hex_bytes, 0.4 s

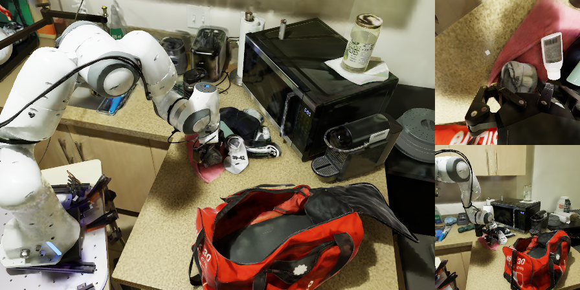R -29 1040 893, 1 100 0, 65 0 76, 89. Camera 1059, 0 73 68, 100 0 0

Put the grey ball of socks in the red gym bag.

8047FD7FD80080080073E
